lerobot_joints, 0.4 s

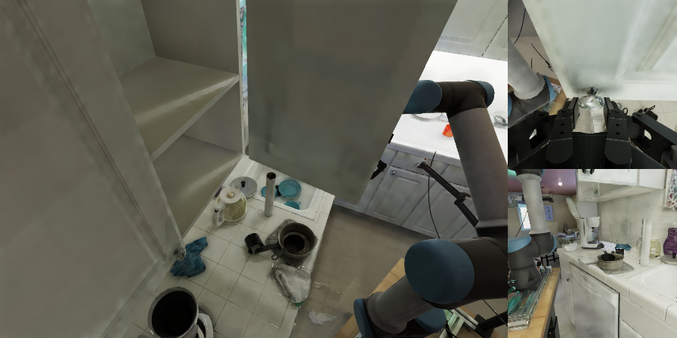R joints -216 -92 65 -27 -67 -153, 360 25 520, -22 63 -75, 94 33 1, 30. Camera 156 572 1096, 54 -44 -72, -63 -77 0
{"j1.pos": -215.5, "j2.pos": -92.2, "j3.pos": 65.2, "j4.pos": -26.8, "j5.pos": -67.2, "j6.pos": -152.8, "grip.pos": 35}

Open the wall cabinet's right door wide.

{"j1.pos": -215.6, "j2.pos": -91.0, "j3.pos": 64.0, "j4.pos": -26.3, "j5.pos": -68.1, "j6.pos": -153.9, "grip.pos": 0}
